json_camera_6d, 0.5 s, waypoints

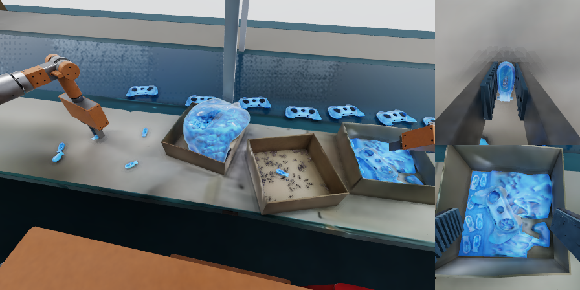R 560 8 595, 9 16 98, 99 7 -11, 88. L -466 -45 811, 0 67 75, 86 38 -34, 16. Base. Head 11 49. Camera 605, 0 -66 -75
{"right": {"position": [0.560, 0.008, 0.595], "rotation": [0.087, -0.984, 0.153, 0.992, 0.071, -0.106], "gripper": 0.088}, "left": {"position": [-0.466, -0.045, 0.811], "rotation": [0.508, -0.642, 0.574, 0.862, 0.380, -0.337], "gripper": 0.016}, "base": [0.000, 0.000, 0.000], "head": [0.200, 0.848]}

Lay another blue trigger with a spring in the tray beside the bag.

{"right": {"position": [0.560, 0.008, 0.595], "rotation": [0.086, -0.984, 0.153, 0.992, 0.070, -0.104], "gripper": 0.088}, "left": {"position": [-0.470, -0.049, 0.808], "rotation": [0.505, -0.648, 0.570, 0.863, 0.380, -0.333], "gripper": 0.010}, "base": [0.000, 0.000, 0.000], "head": [0.198, 0.845]}
